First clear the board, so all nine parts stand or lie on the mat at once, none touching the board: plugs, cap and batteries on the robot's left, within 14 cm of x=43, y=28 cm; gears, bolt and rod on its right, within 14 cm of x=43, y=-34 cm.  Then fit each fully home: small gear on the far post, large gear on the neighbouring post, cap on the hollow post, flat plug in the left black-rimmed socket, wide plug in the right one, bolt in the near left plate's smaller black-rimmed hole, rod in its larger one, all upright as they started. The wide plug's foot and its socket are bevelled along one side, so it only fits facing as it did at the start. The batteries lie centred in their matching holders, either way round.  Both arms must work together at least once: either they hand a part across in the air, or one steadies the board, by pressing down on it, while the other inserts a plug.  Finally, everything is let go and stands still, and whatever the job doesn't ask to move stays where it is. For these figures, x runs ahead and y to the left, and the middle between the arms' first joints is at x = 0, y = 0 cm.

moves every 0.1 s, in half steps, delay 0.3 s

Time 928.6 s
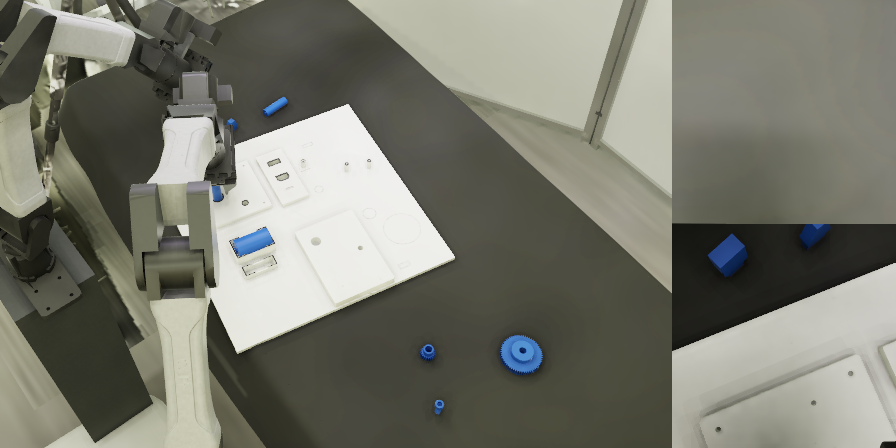C554 R449765459498590544600499506031 L433768509530584546583501444011

R560408437520524502506 L546400486514514491490
R575440432515530502500 L558412471512518492490
R576458430513532500500 L566438456508522493490
R571460434513532500500 L569458451506522494490
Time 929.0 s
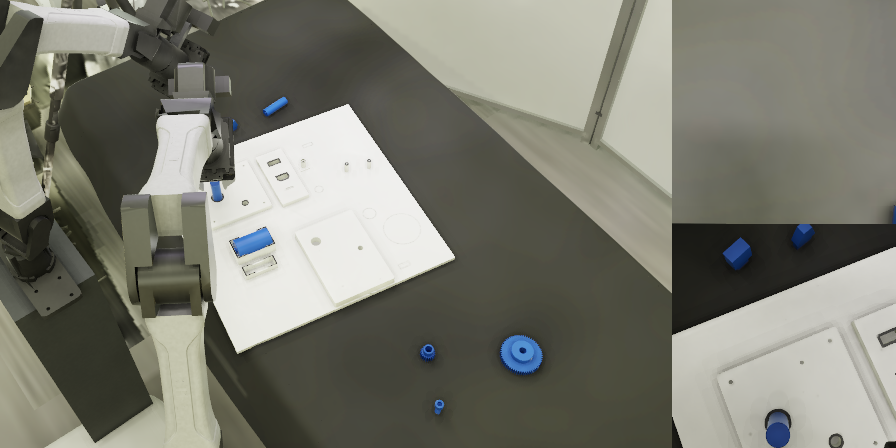C554 R451752452499588548600499505036 L434760508530584545582501443011

R568452435515532500500 L569470447506524494490
R551448455515526500500 L553472460506518494490
R553450454516526499500 L553472460506518494490
R555454449516528499500 L558472459506518494490
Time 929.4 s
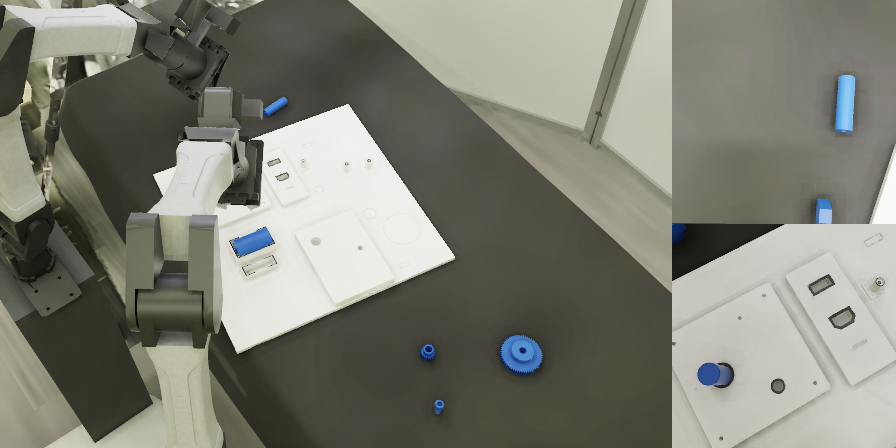C554 R462752441505586550600499492038 L445754500537583542574501433011

R566460435514532498500 L570472449506522494490
R554458452514526498500 L557474461505518494490
R552458452514526498500 L556480464505516494490
R555460447516526497500 L558486459503518497490
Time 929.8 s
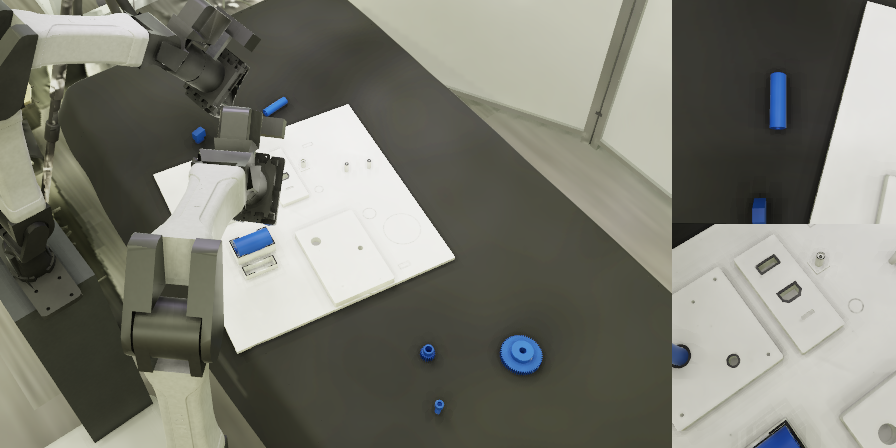C554 R470751433511584553598499481038 L453754492542582538566501425011

R564462436516530497500 L567494447501522497490
R552460452513526496500 L552498458502518499490
R551462450513526496500 L548500460500516500490
R557466447513526496500 L553498460501518497490
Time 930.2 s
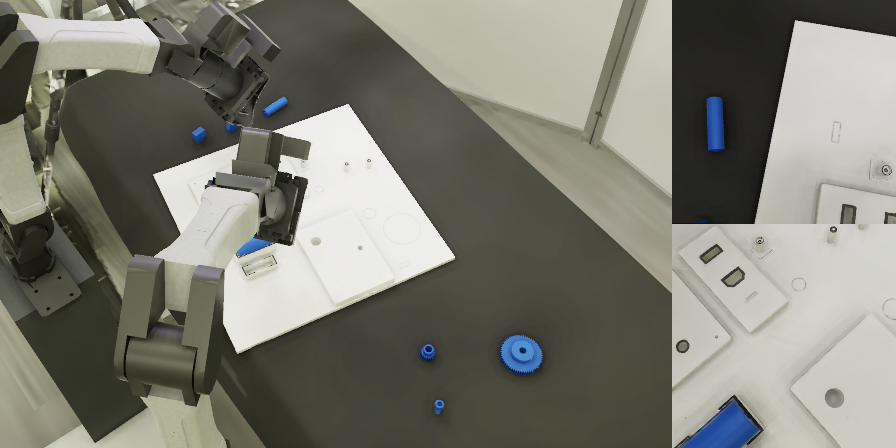C554 R478751425517582555596499471038 L463751485548580534557501418011

R566468431513530496500 L564496450501522497490
R550466451513524496500 L547498462502516499490
R546466452513522496500 L529506480502510499490
R550468446513524494500 L515516493502506499490
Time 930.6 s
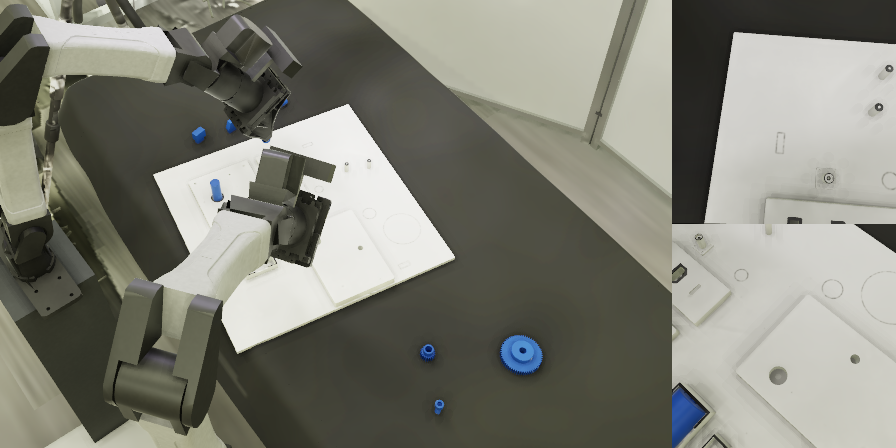C554 R486750417525580555592499460038 L472751478552580530549501413011

R563470432513528494500 L513524496
R546470452511522494500 L508522493
R544470453511520494500 L499520490499504504490
R548472447513522494500 L497518490499504504490
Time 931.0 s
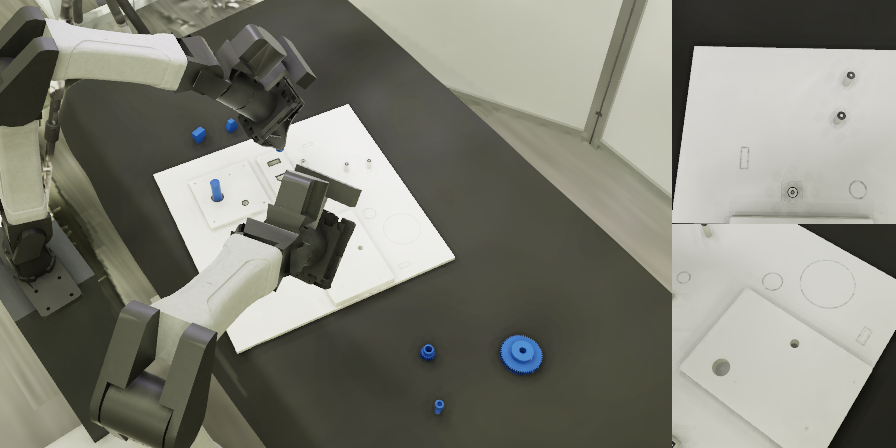C554 R495749409533577554586499449038 L477752475554579528545501410011

R560472431512526492500 L496516493
R541472451510518493500 L496516493
R539472452510516493500 L496514493
R544474446510518493500 L496514493
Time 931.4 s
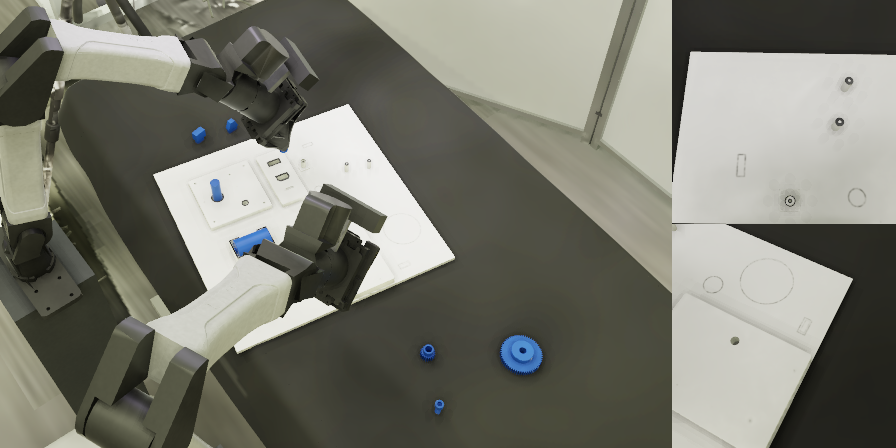C554 R503749401541575552579499439038 L478753475555579528544501410011

R556476432510522493500 L496512493
R536474455508514493500 L494512495
R535484458508512493500 L494508495
R539494452510514493500 L497506499
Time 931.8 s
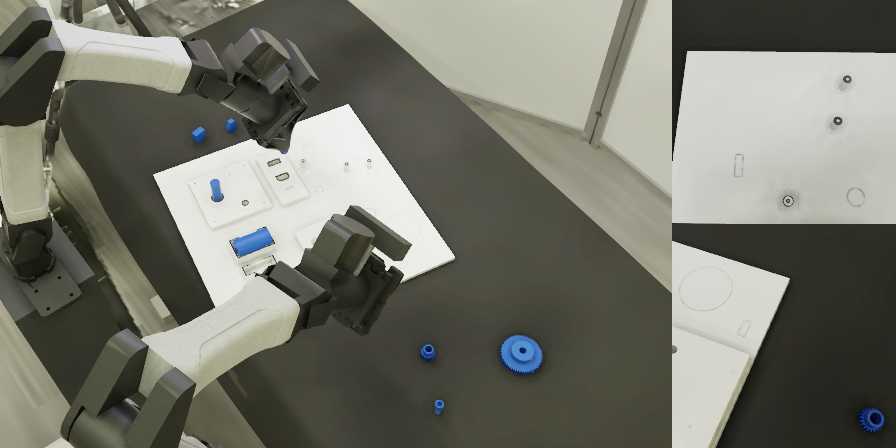C554 R512749392549572549571499430038 L478753474555579527543501410011

R548502439510520493500
R528496456506512494500
R512506477505506496500
R505514490507502496500
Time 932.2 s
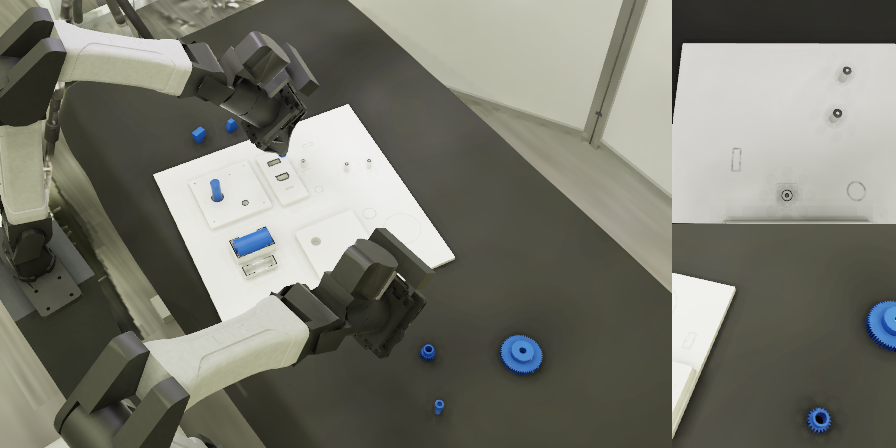C554 R520750384556569545564499423038 L477755474554580527543501410011

R503526489
R498532488
R499528490
R500516492
